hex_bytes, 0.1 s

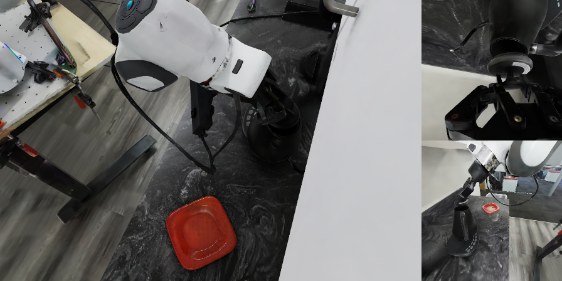R 145 460 307, 71 70 5, -7 0 100, 35. Camera 714, -1 90 45, 100 1 0

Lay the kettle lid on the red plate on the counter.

8CC716795800800800FF4
